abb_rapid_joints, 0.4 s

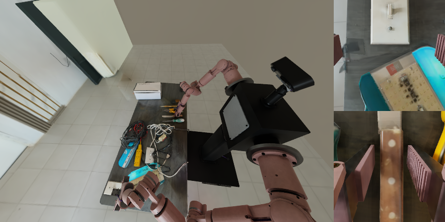R joints -65 86 75 -114 15 118 30, 374 -214 18, 26 4 -96, 14 -99 -1, 31. L joints -132 -74 109 -83 -19 87 -32, 654 420 126, 50 0 -86, 0 -100 0, 80. Camera 390 376 865, 7 -60 -80, -99 -12 0
T_ROB_R: MoveAbsJ [-64.8,85.5,74.8,-114.0,15.1,117.6,30.0], vmax, fine, tool0;
T_ROB_R: g_MoveTo 31.3;
T_ROB_L: MoveAbsJ [-131.5,-73.8,108.6,-82.9,-19.4,87.3,-32.2], vmax, fine, tool0;
T_ROB_L: g_MoveTo 80.0;

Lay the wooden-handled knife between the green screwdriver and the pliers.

T_ROB_R: MoveAbsJ [-64.3,85.6,75.1,-114.4,15.3,118.5,29.9], vmax, fine, tool0;
T_ROB_R: g_MoveTo 33.9;
T_ROB_L: g_MoveTo 81.4;
